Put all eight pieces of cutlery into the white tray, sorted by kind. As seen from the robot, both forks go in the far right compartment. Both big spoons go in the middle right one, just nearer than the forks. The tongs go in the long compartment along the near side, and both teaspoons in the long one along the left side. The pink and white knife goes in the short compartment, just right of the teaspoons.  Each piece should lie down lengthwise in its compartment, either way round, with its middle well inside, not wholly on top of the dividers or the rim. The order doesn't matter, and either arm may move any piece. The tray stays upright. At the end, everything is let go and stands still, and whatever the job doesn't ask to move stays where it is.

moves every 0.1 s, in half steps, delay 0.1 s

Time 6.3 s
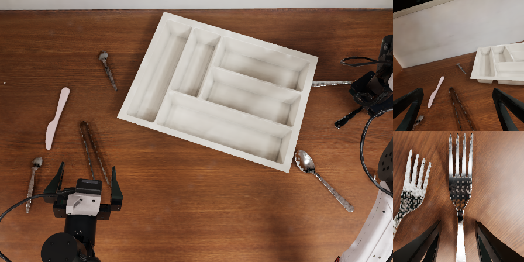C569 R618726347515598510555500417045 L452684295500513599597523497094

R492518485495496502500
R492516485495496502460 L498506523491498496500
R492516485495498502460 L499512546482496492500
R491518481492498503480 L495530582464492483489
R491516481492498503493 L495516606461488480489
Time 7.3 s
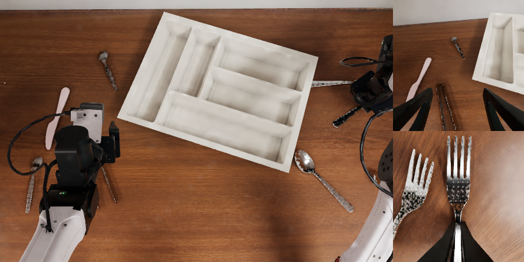C569 R617726344513599506556497417008 L450699329495564576600504502065

R474356523507474499493 L491498666462462478490
R454348560520450496493 L493502667464460483486
R433358577527430495493 L492508668466458487491
R410384575524414496493 L493522649474460490490
R404408565519408498493 L494532632479464493494
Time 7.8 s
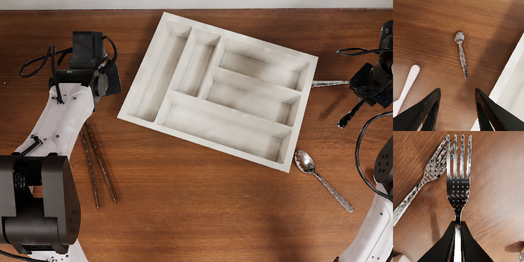C569 R608713347512599505577494437008 L449706359489589544597500525044

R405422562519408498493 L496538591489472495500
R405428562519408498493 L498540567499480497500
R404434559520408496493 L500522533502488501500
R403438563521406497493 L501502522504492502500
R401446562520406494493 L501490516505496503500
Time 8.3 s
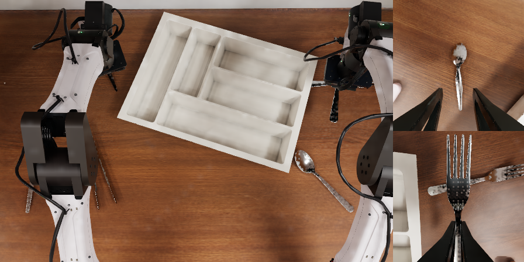C569 R591709354509599512599492488008 L448716369486593535593500536042

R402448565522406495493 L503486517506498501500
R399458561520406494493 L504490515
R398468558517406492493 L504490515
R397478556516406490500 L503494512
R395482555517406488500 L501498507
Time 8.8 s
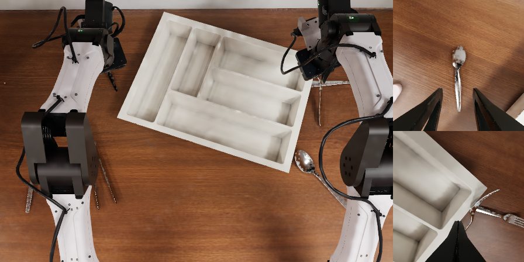C569 R574705363506597523589484543000 L448714371486592537593500537042

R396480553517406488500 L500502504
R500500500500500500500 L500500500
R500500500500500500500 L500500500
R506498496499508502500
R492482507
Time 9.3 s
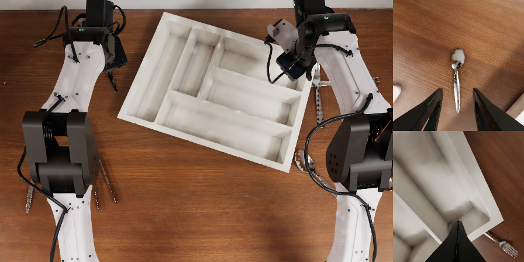C569 R567708366505597524576481562000 L448714371485592537593500537042

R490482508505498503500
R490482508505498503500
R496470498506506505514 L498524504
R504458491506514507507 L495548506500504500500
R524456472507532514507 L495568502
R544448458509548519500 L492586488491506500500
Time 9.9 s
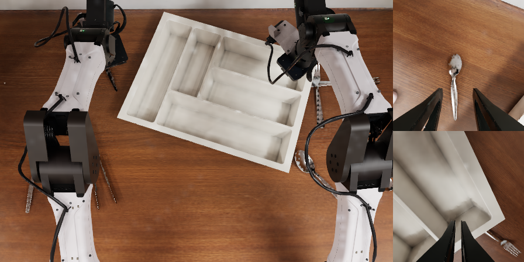C569 R568710363505597522579483559008 L448716375486590542593498537042

R562442447513566524512 L491582481488506501500
R567442445516574527510 L493568481488506501500
R556454446513572528511 L495550482491504500500
R545466450512566527507 L494538484494504499500
R530482463511554525507 L492530483494504499500
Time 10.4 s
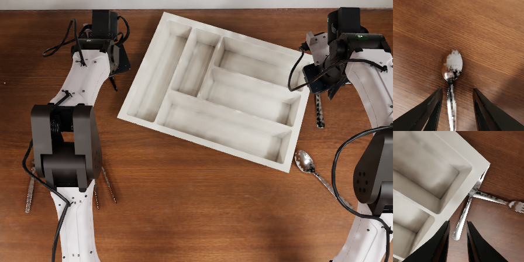C569 R583707351505597522597490521026 L448725375486590540593499536042

R520490472510542520500 L492528483494504499500
R506482487510528516500 L495524482493504501500
R497472497510516511500 L496526480491504500500
R493462506513508510500 L494526480491504500500
R494460508514506509500 L491526481491504500500
